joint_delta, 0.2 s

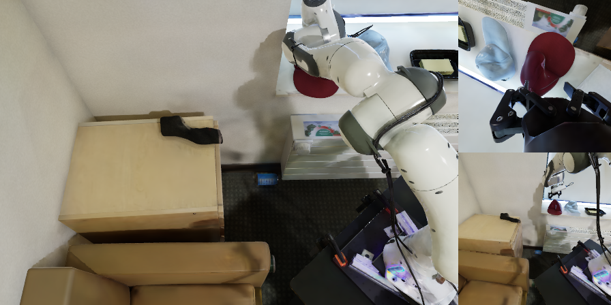R joints 13 53 -43 -83 19 135 -6, 701 -312 183, 5 -37 -93, 39 86 -32, 90. Camera 189 547 1196, 35 -29 -89, -64 -77 0

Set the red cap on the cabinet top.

R495501493496493480496501
